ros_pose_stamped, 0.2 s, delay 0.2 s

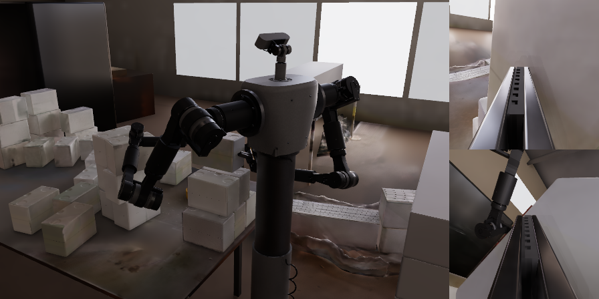R 203 9 428, -3 91 42, 70 -29 66, 0. L 434 105 449, -29 -95 -13, -94 26 22, 0. Camera -1026 1155 1064, 72 -61 -34, -65 -76 0
right_pose: {position: {x: 0.2032, y: 0.0091, z: 0.4278}, orientation: {x: -0.193, y: -0.502, z: -0.778, w: 0.325}}
right_gripper: {position: 0.0000}
left_pose: {position: {x: 0.4341, y: 0.1049, z: 0.4493}, orientation: {x: 0.513, y: -0.551, z: 0.329, w: 0.570}}
left_gripper: {position: 0.0000}

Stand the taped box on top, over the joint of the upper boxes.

right_pose: {position: {x: 0.1987, y: 0.0134, z: 0.4172}, orientation: {x: -0.188, y: -0.504, z: -0.778, w: 0.324}}
left_pose: {position: {x: 0.4304, y: 0.1068, z: 0.4413}, orientation: {x: 0.510, y: -0.554, z: 0.325, w: 0.573}}
